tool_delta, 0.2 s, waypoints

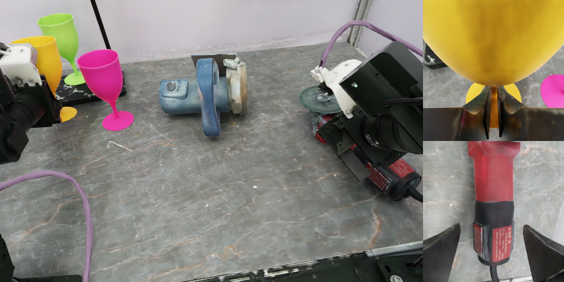R 260 353 356, 9 67 74, 80 -49 34, 80. L -366 365 528, -7 20 98, 100 2 7, 8. Camera 441, -2 68 73, 100 4 0

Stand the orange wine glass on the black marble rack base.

R500500500500500500501 L534469526525513495492
